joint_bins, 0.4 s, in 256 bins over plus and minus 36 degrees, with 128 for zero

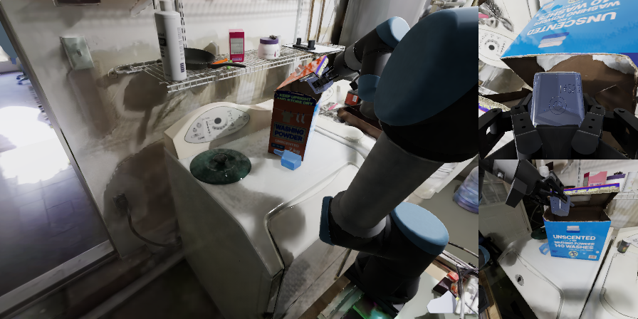R joints -235 -110 124 -151 -62 127, 472 -231 320, 75 -25 -61, -1 92 -38, 57. Camera -19 537 558, 64 -51 -57, -61 -79 2

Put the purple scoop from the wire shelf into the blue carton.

155 140 111 135 88 131 50
